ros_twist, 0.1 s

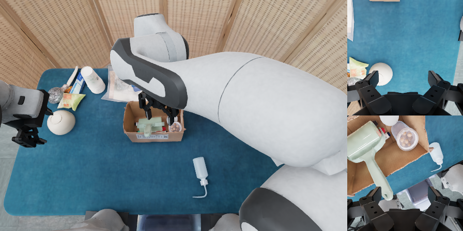R 382 47 234, -54 -8 -84, -32 -90 29, 80. L 321 396 292, -1 1 -100, -100 -6 1, 85. Camera 153 0 855, 37 0 -93, 3 -100 2

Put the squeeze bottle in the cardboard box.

right_twist: {linear: {x: -0.043, y: -0.071, z: 0.000}, angular: {x: -0.38, y: -0.13, z: -0.62}}
right_gripper: {position: 0.080}
left_twist: {linear: {x: 0.000, y: 0.000, z: 0.000}, angular: {x: 0.00, y: 0.00, z: 0.00}}
left_gripper: {position: 0.085}
